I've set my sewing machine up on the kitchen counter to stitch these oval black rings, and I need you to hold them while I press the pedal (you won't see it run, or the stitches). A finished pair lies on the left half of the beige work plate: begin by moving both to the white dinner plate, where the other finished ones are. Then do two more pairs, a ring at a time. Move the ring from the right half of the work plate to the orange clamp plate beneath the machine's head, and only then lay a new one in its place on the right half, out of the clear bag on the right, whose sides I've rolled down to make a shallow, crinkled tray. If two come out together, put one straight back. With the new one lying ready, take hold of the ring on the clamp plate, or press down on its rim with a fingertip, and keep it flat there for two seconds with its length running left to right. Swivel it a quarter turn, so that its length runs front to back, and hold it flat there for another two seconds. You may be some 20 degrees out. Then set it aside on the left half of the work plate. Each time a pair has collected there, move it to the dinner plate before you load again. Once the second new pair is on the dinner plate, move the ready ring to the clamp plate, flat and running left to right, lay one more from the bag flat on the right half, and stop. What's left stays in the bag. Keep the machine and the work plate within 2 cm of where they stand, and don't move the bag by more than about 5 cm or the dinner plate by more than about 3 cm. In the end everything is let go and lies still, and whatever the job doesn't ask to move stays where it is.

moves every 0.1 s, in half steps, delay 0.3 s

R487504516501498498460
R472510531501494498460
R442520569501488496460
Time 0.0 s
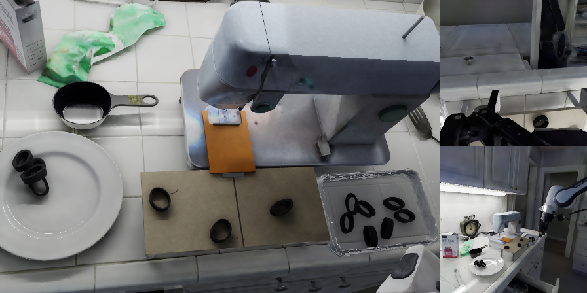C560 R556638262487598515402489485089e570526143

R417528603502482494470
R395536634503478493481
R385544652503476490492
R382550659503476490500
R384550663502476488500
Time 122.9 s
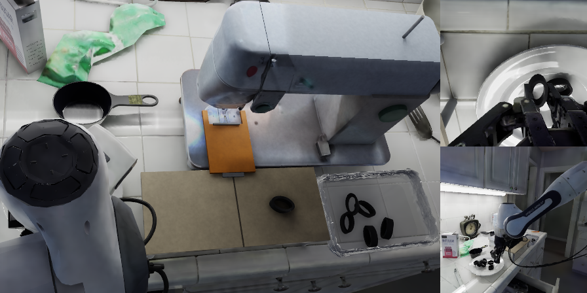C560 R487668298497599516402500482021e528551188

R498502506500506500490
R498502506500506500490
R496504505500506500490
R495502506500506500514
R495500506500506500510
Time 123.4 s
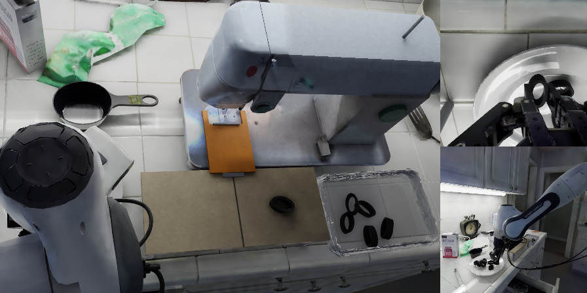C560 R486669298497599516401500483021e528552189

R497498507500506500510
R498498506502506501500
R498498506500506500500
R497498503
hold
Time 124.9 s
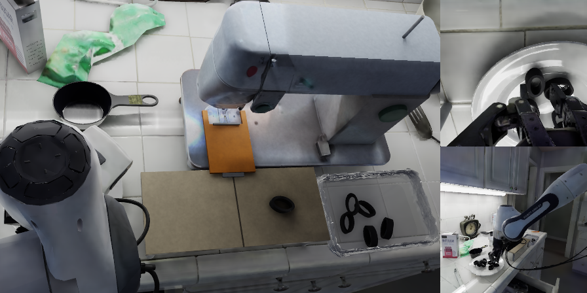C560 R486670299497599517401499486031e527553190

R509478502503502500523
R516456503507502501523
R537410505512504502520
R559370504517504501510
R605376500520506504500
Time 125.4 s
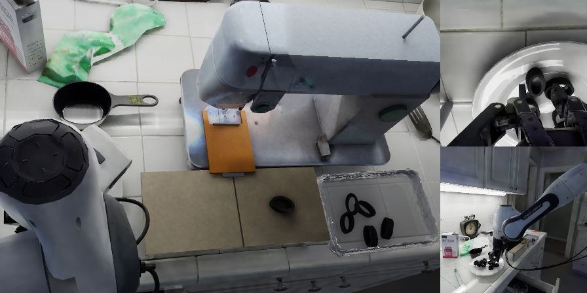C560 R486669300498599517401500486039e528552189

R643400492522506505500
R674446489522506508500
R688482487522506508500
R691502487523502506500
R688506490523500503500
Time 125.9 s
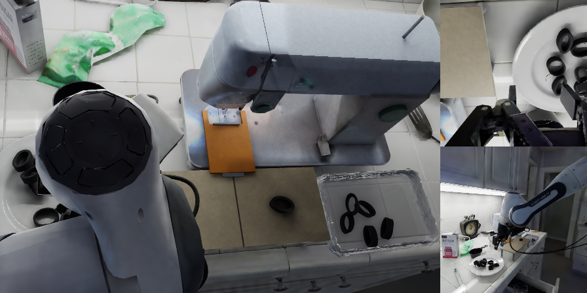C560 R501650306500596528400502490054e536544184

R682502491523498503500
R679498495525498504500
R667494496523500506500
R657494496523500506500
R620498494519498505500
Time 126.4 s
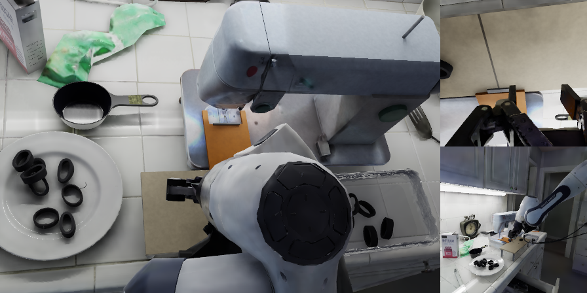C560 R538650310501591541400502497054e549538182

R589502492516496503500
R547506489512496502500
R521510486508496499500
R506508487507496498500
R503504487507496498500
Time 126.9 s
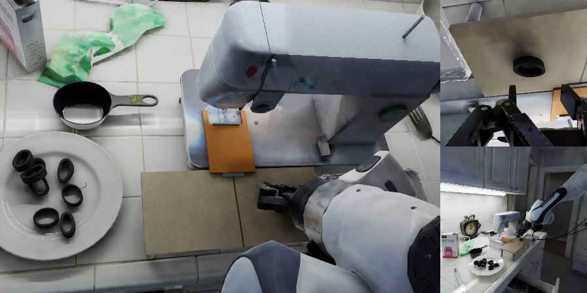C560 R564651312499587549400500499054e558537184

R506502489507498498500
R510502488
R512502489
R512502489
R509502489
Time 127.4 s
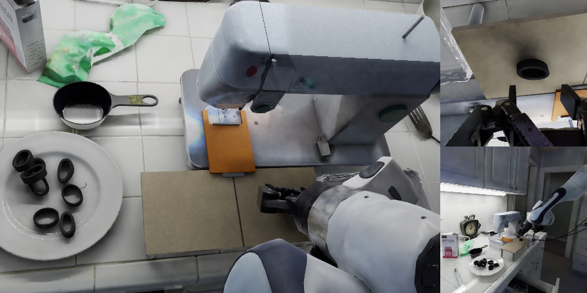C560 R565653312498586551400499498054e559537184

R505498491
R502496494
R500494497
R497494497
R497494497
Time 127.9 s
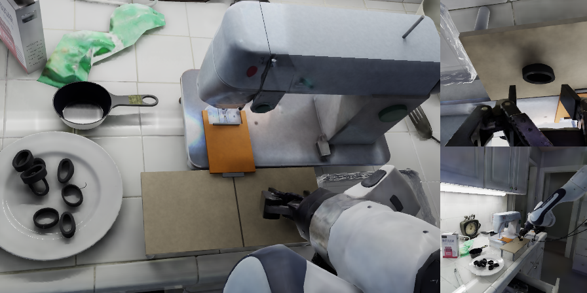C560 R567653311499585553400500498054e559537184

R500496497
hold
hold
hold
hold
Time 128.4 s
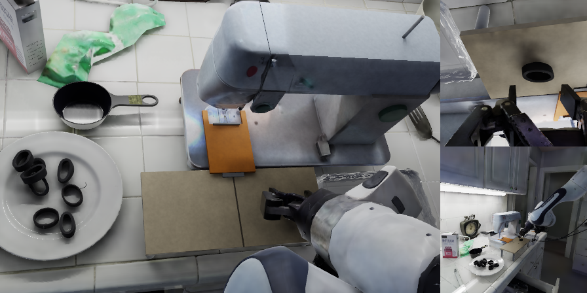C560 R567653311499584553400500498054e560537184

hold
R497514500497506500500
R497524500497510500500
R497532500497510500500
R497536503500510500500
R499530507500508500500
R500522510501508498500
R500516513503506500500
